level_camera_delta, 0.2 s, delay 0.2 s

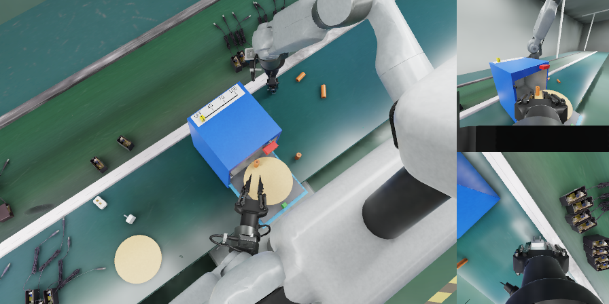R 180 1222 614, 17 98 1, -1 -1 100, 42. L 92 1051 233, 16 34 93, 99 -1 -17, 25. Camera 1242, 1 96 28, 100 -1 0

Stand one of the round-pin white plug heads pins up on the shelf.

R500484498500500500489 L494504495485498495501
